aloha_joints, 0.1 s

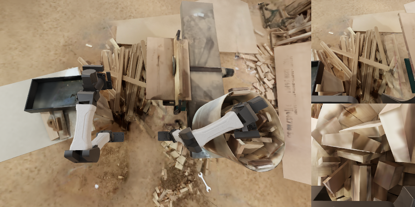R joints -61 88 109 -81 38 111, 102 -566 329, -36 -64 -68, -9 74 -66, 40. L joints -1 74 72 -42 0 -1, 340 222 222, 73 -1 -68, 0 -100 1, 73. Camera 51 -23 972, 20 -9 -97, -2 -100 9
[-0.009, 1.287, 1.259, -0.727, -0.005, -0.016, 0.98, -1.072, 1.532, 1.907, -1.412, 0.667, 1.929, 0.55]

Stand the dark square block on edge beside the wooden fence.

[-0.009, 1.287, 1.259, -0.727, -0.005, -0.016, 0.98, -1.073, 1.551, 1.932, -1.418, 0.671, 1.940, 0.55]
